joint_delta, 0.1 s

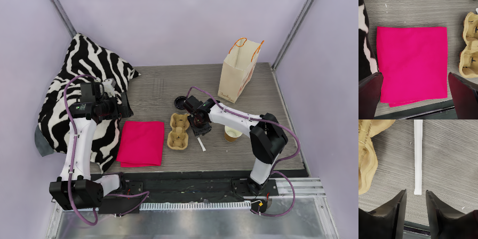R joints 44 102 75 -51 6 22, 248 -68 78, 22 9 -97, 37 -93 0, 26. L joints 4 67 71 -55 16 -3, 283 278 232, 61 -23 -75, -6 -97 25, 87. Camera -170 9 952, 50 2 -87, -1 -100 -3

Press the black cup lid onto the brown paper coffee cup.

R501500494507502502499
